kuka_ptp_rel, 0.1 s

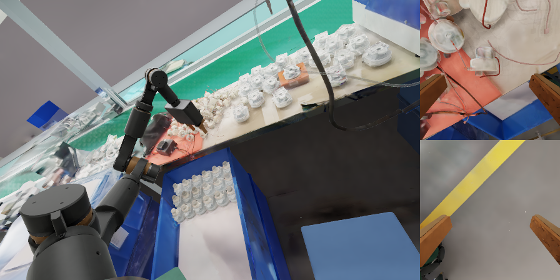R joints 116 -88 73 77 -10 -51 -159, 358 -433 -393, 25 -3 -97, 0 -100 4, 72. L joints -3 36 -63 -82 -62 116 -16, 533 705 57, 0 -1 -100, 10 -99 1, 72. Base. Head 53 58. Camera 332 36 511, 24 76 -61, 61 -60 -51

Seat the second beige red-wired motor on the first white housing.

L: GRIP(67.4)
